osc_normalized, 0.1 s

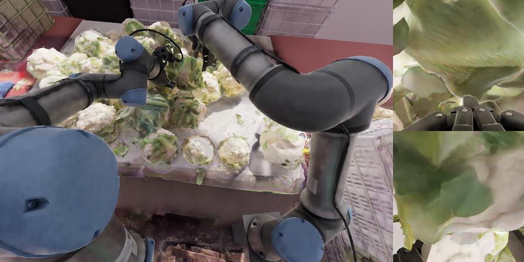R 717 -96 230, -9 18 -98, 91 42 0, 75. L 641 47 180, 37 -32 -87, -64 -77 1, 0. Camera 70 2 757, 49 -9 -87, -9 -99 5

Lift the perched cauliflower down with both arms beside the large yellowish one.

[-0.004, -0.004, 0.003, 0.000, 0.000, 0.000, -0.70, 0.001, -0.002, 0.004, 0.000, 0.000, 0.000, 0.99]
